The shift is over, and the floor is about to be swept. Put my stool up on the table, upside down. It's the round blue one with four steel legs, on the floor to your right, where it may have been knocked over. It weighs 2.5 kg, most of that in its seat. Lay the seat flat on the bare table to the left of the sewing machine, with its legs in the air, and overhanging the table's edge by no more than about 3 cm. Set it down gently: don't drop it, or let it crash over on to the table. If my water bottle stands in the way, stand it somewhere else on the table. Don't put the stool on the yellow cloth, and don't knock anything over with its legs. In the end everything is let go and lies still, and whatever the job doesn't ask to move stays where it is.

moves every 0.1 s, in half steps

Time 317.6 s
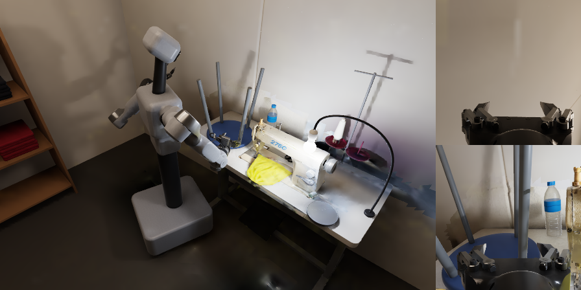C538 R523729572529519594594515468087e463642462 L414685742566435538464428440087e332741631

hold
hold
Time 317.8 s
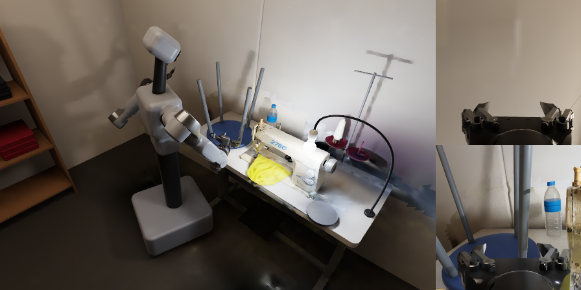C538 R523729572529519594594515468087e463642462 L414685742566435538464428440087e332741631

done
